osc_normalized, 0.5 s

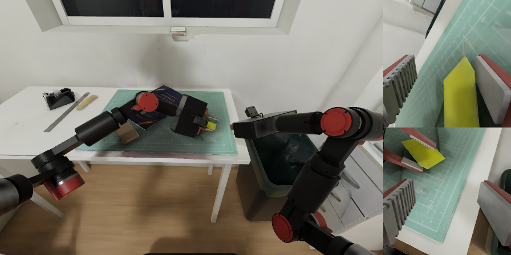R 525 -169 119, 71 27 -65, 35 -94 -1, 51. L 614 -87 45, 21 -82 -53, -52 36 -77, 45. Base. Head 0 42. Camera 105 0 487, 74 -1 -67, 0 -100 1

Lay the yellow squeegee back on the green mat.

[0.000, 0.000, 0.000, 0.000, 0.000, 0.000, -0.39, -0.127, 0.140, -0.009, 0.007, -0.002, -0.007, -0.29, 0.000, 0.000, 0.000, 0.000, 0.000]
